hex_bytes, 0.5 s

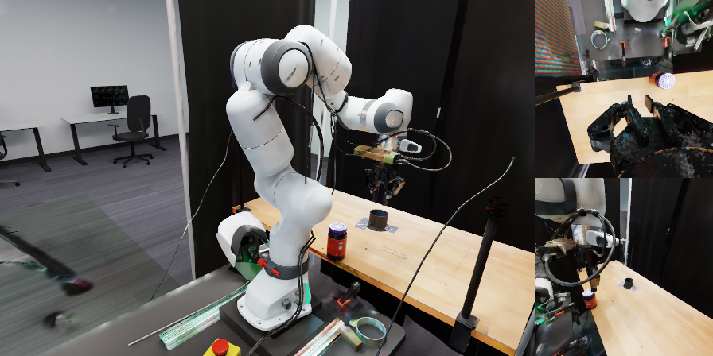R 367 417 950, -7 99 -7, -60 1 80, 34. Camera 696, 0 34 94, 100 0 0

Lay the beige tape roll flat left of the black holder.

9BA62D9CF7E38488589DF
